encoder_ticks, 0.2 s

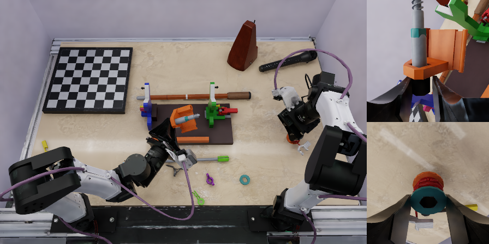R joints -18 90 62 -54 -12 -56, 270 -382 72, 19 16 -97, 63 -78 0, 46. L joints -66 86 17 74 -31 60, 249 32 172, 83 -56 7, -25 -48 -84, 25. Camera -165 -13 957, 48 1 -88, 0 -100 -1
1847,3074,2757,1435,1908,1410,46,1298,3030,2241,2894,1692,2728,25

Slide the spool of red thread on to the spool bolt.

1856,3111,2845,1334,1884,1525,34,1298,3030,2241,2894,1692,2728,13
